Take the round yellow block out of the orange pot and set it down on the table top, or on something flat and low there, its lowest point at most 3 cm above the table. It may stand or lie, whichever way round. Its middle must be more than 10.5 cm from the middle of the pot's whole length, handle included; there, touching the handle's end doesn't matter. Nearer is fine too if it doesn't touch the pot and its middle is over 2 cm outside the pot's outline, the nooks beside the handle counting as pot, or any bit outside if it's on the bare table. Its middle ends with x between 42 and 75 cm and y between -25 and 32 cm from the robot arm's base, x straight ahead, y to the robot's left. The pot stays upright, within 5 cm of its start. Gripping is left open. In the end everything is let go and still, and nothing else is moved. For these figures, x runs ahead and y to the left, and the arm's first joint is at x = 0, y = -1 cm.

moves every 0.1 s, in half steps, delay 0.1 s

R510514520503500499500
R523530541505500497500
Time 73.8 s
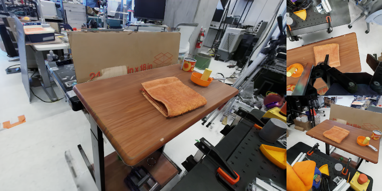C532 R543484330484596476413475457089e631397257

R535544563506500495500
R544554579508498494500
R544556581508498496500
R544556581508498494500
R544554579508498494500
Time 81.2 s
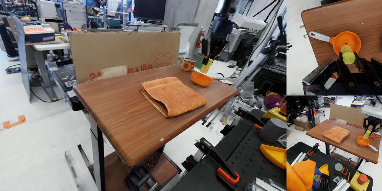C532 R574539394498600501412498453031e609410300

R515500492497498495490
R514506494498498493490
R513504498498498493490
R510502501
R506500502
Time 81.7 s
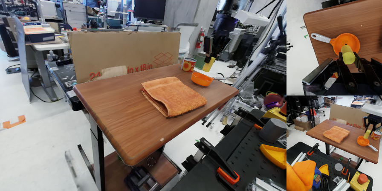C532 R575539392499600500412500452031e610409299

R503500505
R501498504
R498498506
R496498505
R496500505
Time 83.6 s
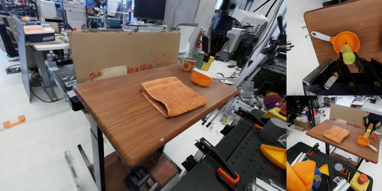C532 R571538395501600501412501452030e607411300

R402500530
R404514532
R408526534
R414534532
R440530525
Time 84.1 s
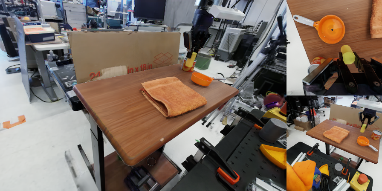C532 R554540399501600501412501452030e600416305

R459540518
R475544513
R483546507
R482542505
R481536507
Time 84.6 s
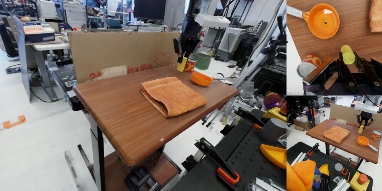C532 R550547401503600500412502452030e596422309

R481524507
R483520507502502507490
R484520505502502507490
R486520504502502507490
R486524504502500507490
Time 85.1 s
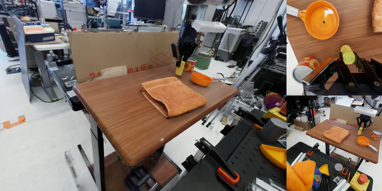C532 R549551401503600499412502452030e594424311

R486524504502500507490
R486518504502500507490
R486512504502500507490
R486506504502502507490
R486504504502502507490
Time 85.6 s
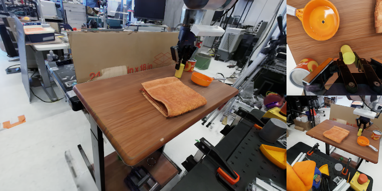C532 R549554402503600500413503452030e594426312

R489504503500502506490
R494504500
hold
hold
R500500500499498502526
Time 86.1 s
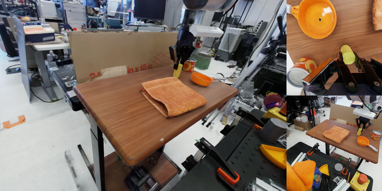C532 R547554402500600500412500453030e594426313

R501500498500498500526
R501500498500498500526
R501500498500498500518
R501500498500498500509
hold
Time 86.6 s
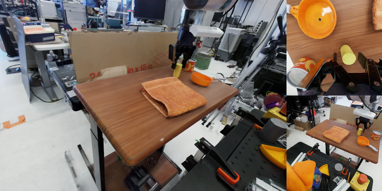C532 R547554402500600500412500453056e594426313

hold
hold
hold
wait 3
R501480498500500500533
R501460498500500500533
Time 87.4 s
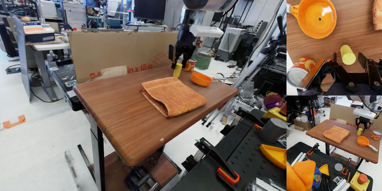C532 R547554402500600500412500452059e595425312

R501428498500500500530
R501400496500500500521
R504386493499500497512
R508382488
R511412487495500494500
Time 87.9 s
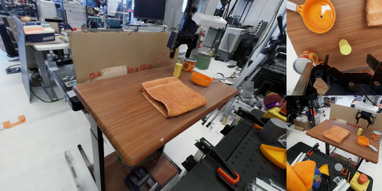C532 R546541403498600502412499452089e597421309

R512446487495500494500
R512476489495500494500
R513492492496500492500
R513496493496500492500
R511496493498500493500
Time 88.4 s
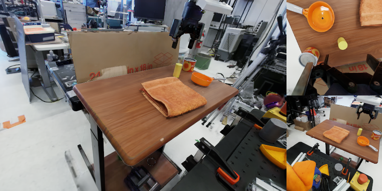C532 R546535402498600500412498452089e599418307

R509494497
R506492500
R504492501
R502492501
R502494501
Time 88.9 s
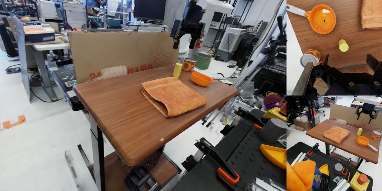C532 R547534402500600500413500451089e598418306

hold
hold
hold
hold
hold
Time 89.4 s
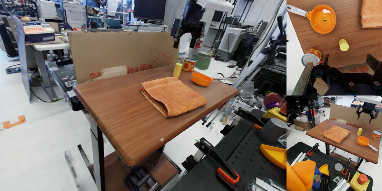C532 R547534402501600500412501452089e598418306

hold
hold
hold
hold
hold
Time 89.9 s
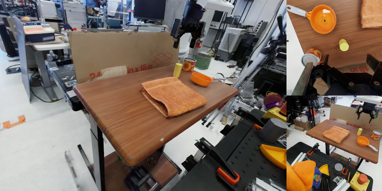C532 R547534402501600500412501452089e598418306

hold
hold
hold
hold
hold
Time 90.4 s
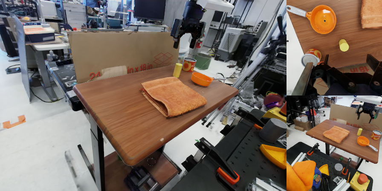C532 R547534402501600500412501452089e598418306

done
